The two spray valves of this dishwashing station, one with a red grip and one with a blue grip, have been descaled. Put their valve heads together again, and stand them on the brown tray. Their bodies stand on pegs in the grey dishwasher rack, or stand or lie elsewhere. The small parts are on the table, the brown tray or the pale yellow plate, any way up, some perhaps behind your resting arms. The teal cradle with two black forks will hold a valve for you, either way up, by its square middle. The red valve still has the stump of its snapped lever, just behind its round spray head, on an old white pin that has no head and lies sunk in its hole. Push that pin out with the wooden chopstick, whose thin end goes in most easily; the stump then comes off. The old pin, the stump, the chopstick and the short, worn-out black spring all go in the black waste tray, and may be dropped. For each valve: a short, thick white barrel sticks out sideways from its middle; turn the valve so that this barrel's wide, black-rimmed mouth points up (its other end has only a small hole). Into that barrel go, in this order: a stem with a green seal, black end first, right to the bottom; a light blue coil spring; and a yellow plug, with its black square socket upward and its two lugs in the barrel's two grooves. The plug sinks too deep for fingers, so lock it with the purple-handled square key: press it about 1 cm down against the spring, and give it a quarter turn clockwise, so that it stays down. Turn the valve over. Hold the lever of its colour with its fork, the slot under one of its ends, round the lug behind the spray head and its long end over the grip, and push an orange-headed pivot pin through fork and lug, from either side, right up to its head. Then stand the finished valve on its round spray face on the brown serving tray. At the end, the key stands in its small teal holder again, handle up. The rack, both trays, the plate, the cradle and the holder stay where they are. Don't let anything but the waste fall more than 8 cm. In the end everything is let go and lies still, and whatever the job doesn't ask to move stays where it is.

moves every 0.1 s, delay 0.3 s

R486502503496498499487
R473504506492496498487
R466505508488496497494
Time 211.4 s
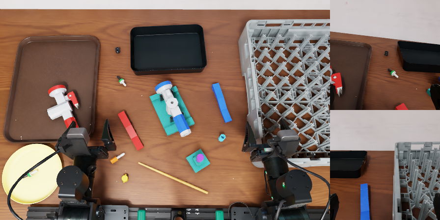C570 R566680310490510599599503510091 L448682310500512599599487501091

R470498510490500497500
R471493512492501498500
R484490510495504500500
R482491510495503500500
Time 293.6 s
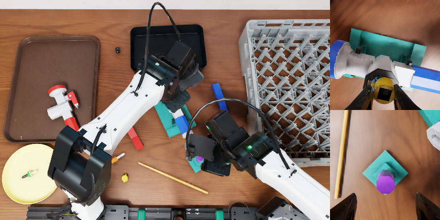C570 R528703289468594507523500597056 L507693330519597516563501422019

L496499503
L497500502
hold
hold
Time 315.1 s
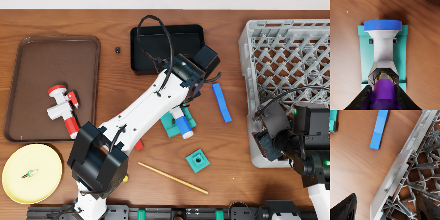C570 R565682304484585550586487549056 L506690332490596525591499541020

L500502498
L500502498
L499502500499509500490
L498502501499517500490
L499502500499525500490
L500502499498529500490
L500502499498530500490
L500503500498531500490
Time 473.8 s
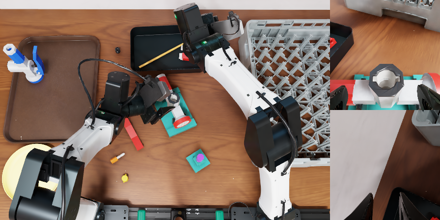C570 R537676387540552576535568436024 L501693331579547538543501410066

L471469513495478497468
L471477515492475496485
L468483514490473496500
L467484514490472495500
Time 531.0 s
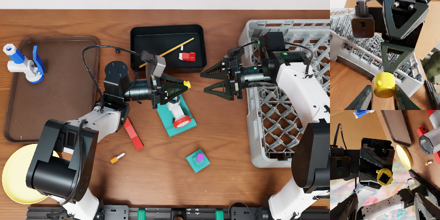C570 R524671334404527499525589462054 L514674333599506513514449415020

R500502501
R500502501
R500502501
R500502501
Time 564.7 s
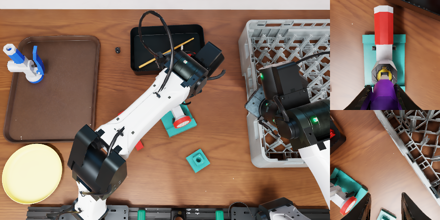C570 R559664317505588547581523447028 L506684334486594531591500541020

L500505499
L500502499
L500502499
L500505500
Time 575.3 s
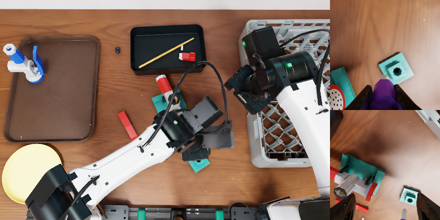C570 R547672325487597519567523430058 L527692293539592504505503400020

R466514514481508520500 L489528494496498508490
R465516514480508520500 L490523495497499507490
R464518516479508520500 L491521495497499506490
R464522517478509520500 L491521495497499506490
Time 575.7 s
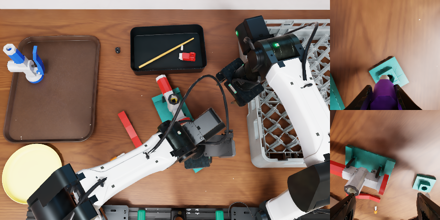C570 R538678330473596503558519421058 L529698291540592504505502400020

R464523517478509520500 L491521495497499507490
R473514511484507515500 L493517496497499506490
R474510509485507516500 L495510498499499503490
R474506508486507516500 L497504498
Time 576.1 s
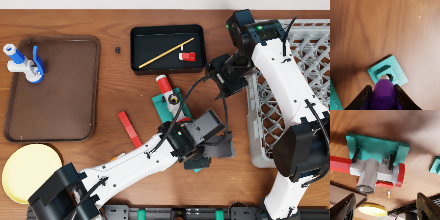C570 R530685335459590488550511414058 L528700290538592504505502400020

R477506507487506514500 L499501499
R477506502488504512500
R478502500490503511500 L501498501
R478499499492503511500 L501498501
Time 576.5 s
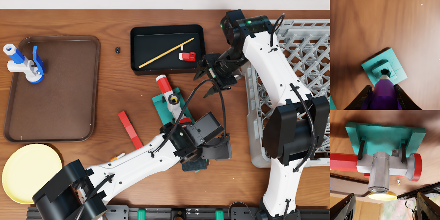C570 R524690338447582479544505410058 L526704289534594502506500400020

R480500498493502510500 L501498501
R483501498494502508500
R484503496494500506500
R484506495495500504500
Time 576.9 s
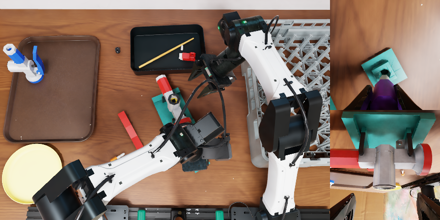C570 R520690338439575475540502408058 L526704289534594502506500400020

R484508493496499503500
R484508492496499503500
R488507491495499503500
R490503494496500503500
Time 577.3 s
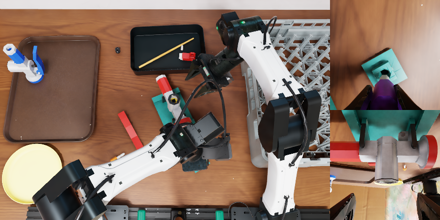C570 R518690338437574475539502408058 L526704289534594502506500400020

R492502495496500503500
R492502496497500503500
R492501496497499503500
R492501495497499503500
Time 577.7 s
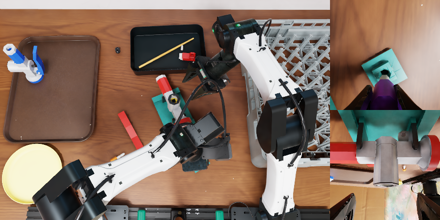C570 R516691337437573474540501408058 L526704289534594502506500400020

R493501496497500503500
R496502498
R499503498
R500503499
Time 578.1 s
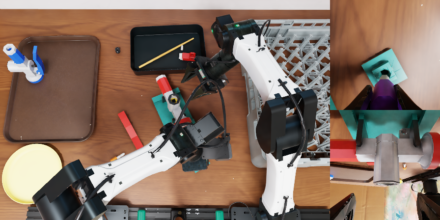C570 R515691336436572473540501408058 L526704289534594502506500400020

R500504500
R500503501
R500503501
hold
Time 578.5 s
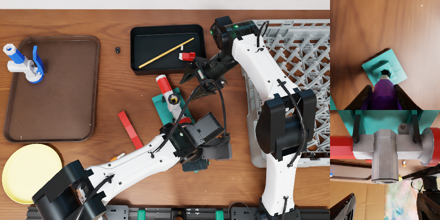C570 R514691336435571472540500408058 L526703289535594502506500400020

hold
hold
L500501500
L500503500499501500490
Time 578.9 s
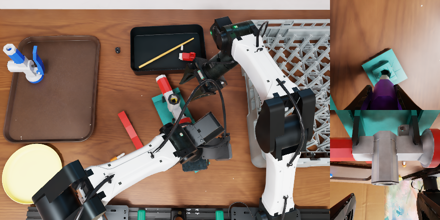C570 R514692336435571472540500408058 L526703289535594503506500400020

L500506499
L500509498
L499512497
L498515496
L498515496498500502490
L498516496498500503490
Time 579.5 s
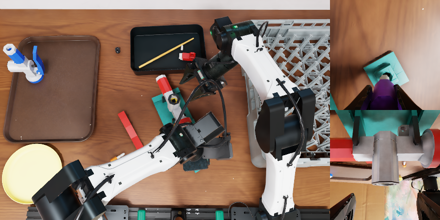C570 R514692336435571472540499408058 L527703290536593504506501400020

L497518497497500503490
L497519497497500503490
L496521496497500504490
L495522496497500504490
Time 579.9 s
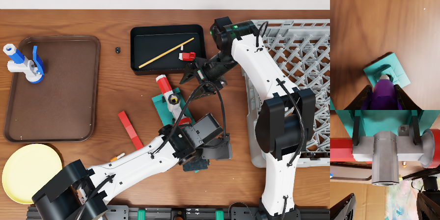C570 R514692336435571472540499408058 L527705290537593504506502400020

L494524496497500505490
L500500500500500500490
L500500500
hold
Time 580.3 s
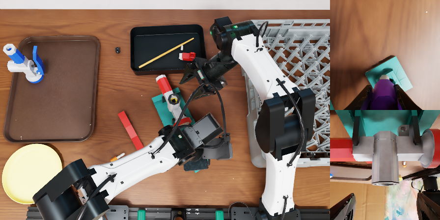C570 R514692336435571472540499408058 L528705291539592505506503400020

hold
L500497500
L500492500
L500492500
L502492501
L505492503
L505492503
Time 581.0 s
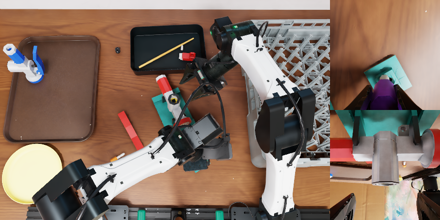C570 R514692336435571472540499408058 L528705290538592505506502400020

L505492503
L505493503
L503496502
L501498501
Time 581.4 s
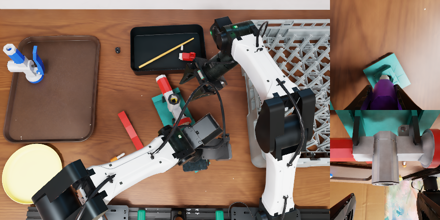C570 R514692336435571472540499408058 L528705290538592504506502400020

hold
hold
hold
hold
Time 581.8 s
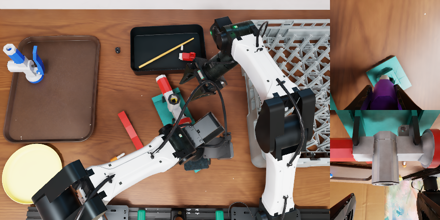C570 R514692336435571472540499408058 L528703291539592505506503400020

hold
L497500499
L494500498498500502490
L491500496498499503490
L494500497
L498499499
hold
L498501500
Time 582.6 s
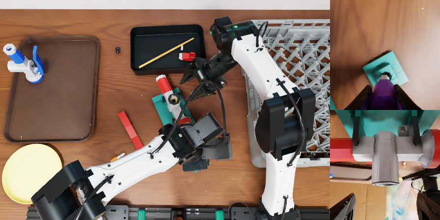C570 R514692336435571472540499408058 L527703290536593503506501400020

L498501500
L498501499
L498501499
L498501499
L498502499
L498503499
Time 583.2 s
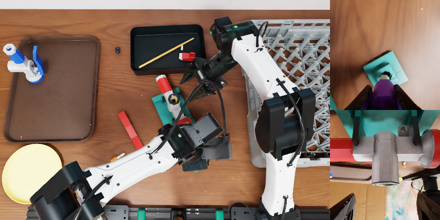C570 R514692336435571472540499408058 L527703290537593504506502400020

L498503499
L498503499
L498503499
L498502499
L498503499
L498502499
L498502499
L498502499
L499502499
L499502499
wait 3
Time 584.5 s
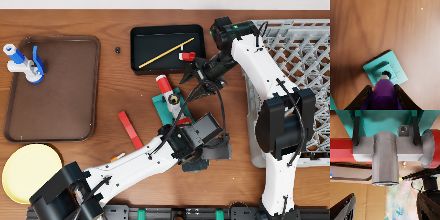C570 R514692336435571472540499408058 L527703289537593504507501400020

hold
L501503500499500501490
L501506499498500502490
L501507499
L502507499
L502507500
L501507500
L501506500
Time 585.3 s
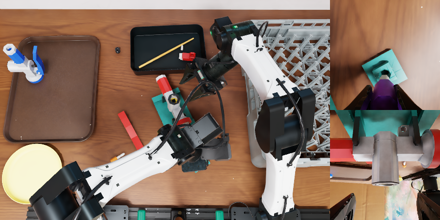C570 R514692336435571472540499408058 L526704289536593503507501400020

L501506500
L501506500
L501505500
L502502500
L502500501
L502499501
L502498501
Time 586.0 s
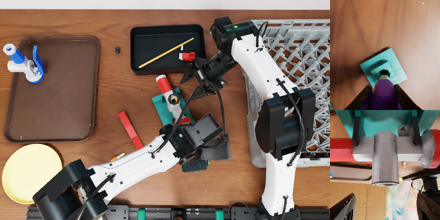C570 R514692336435571472540499408058 L526705289534594502507500400020

L502498501
L502498501
L502498501
L502498500
L502498500
L502498501
L502498501
L502498501
L502498500
L502498501
L502498501
L502498501
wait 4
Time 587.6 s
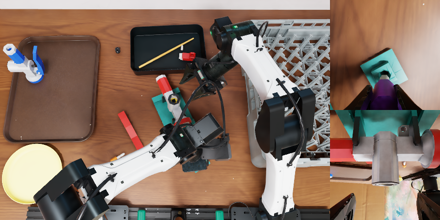C570 R514692336435571472540499408058 L526705289535594502507500400020

L499503498
L497505498499500501490
L495508497
L493511495499500502490
L493511495499500503490
L491515494498500503490
L490518494498500504490
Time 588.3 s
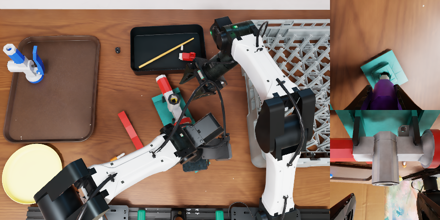C570 R514692336435571472540500408058 L527705290536593503507500400020

L490520493498500504490
L489521492498500504490
L487523492497500505490
L500500500500500500490
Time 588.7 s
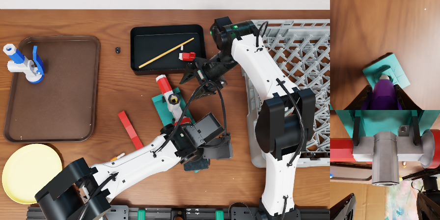C570 R514692336435571472540500408058 L528705290537593503507501400020

L500500500
hold
hold
hold
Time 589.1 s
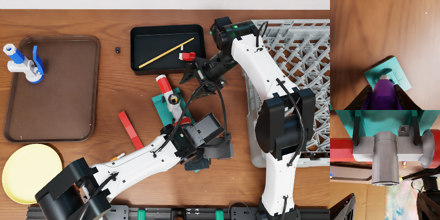C570 R514692336435571472540500408058 L529705291538592504507501400020

hold
L499496499
L499491499
L500492500
L501494500
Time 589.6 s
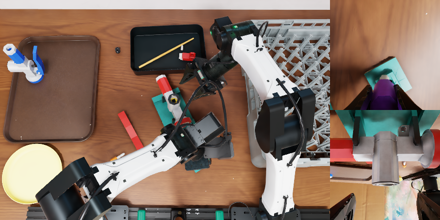C570 R514692336435571472540500408058 L529705291538592504507501400020

L500496500
L499497499
L499497500
L499497499
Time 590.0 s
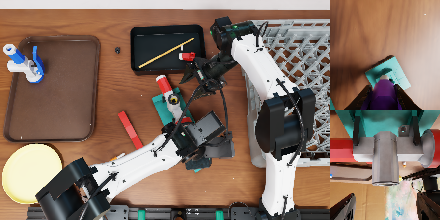C570 R514692336435571472540500408058 L529704291537593503507501400020

L499497499
L500497500
L500497500
L500497500
L500497500
L500498500
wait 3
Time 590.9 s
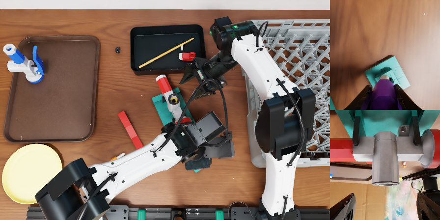C570 R514692336435571472540500408058 L529703291537593504507501400020

hold
L497500499
L494500499499500502490
L491501498498500503490
L491502498498500503490
L496501500
L498500501
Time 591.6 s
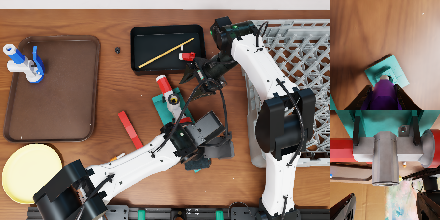C570 R514692336435571472540500408058 L528703290537593503507500400020

L498500501
L498500501
hold
hold
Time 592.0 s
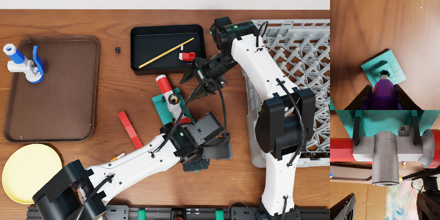C570 R514692336435571472540500408058 L527703289535594502507499400020

L499501501
hold
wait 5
L500504500
L500507501
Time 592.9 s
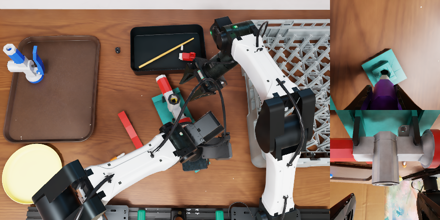C570 R514692336435571472540500408058 L526703289535594502507499400020

L499508501
L499508500
L498509499
L498509498
L498509498
L498509498
L497509497
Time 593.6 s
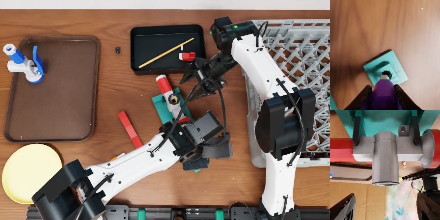C570 R514692336435571472540500408058 L527703290536593502507500400020

L497508497
L498507498
L499505499
L499503499
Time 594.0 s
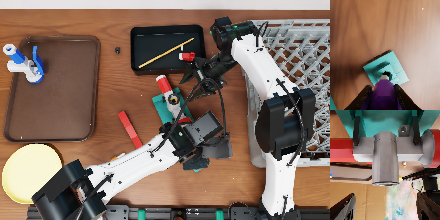C570 R514692336435571472540500408058 L527703290536593502507500400020

hold
hold
hold
hold
